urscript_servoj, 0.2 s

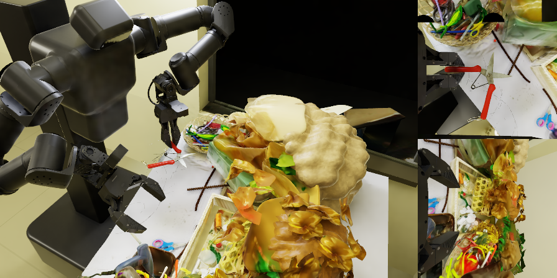R joints 31 -26 -18 -160 -57 63 -27, 376 -234 196, 81 13 -57, 16 -99 1, 108. L joints 73 121 37 -158 131 10 68, 161 137 108, 9 -4 -99, -47 -88 -1, 15. Camera 760 -646 919, -38 68 -63, 88 48 0
servoj([0.5438, -0.4596, -0.3213, -2.7908, -0.9879, 1.1071, -0.4751]) # right
rq_move(0) # right
servoj([1.2679, 2.1121, 0.6538, -2.7535, 2.2934, 0.1801, 1.1794]) # left
rq_move(218) # left

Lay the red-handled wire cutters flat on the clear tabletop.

servoj([1.3321, 2.2524, 0.7427, -2.7104, 2.3540, 0.0857, 1.1914]) # left
rq_move(255) # left
